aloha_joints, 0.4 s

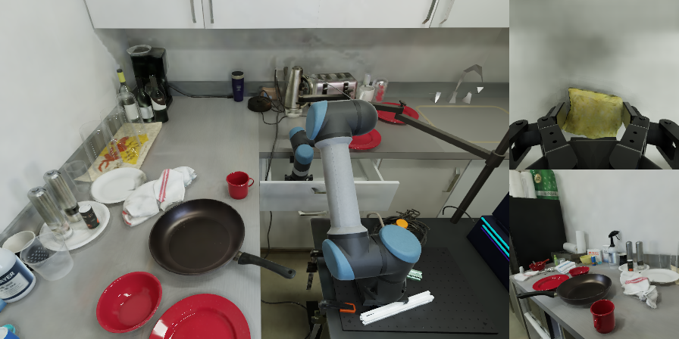R joints -261 -42 84 29 93 188, 215 -564 -162, 0 -32 -95, -100 -2 0, 64. Camera 408 510 801, 2 -78 -62, -100 -2 0
[-4.550, -0.731, 1.466, 0.509, 1.622, 3.276, 0.75]

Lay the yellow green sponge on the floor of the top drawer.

[-4.551, -0.709, 1.453, 0.498, 1.620, 3.275, 0.28]
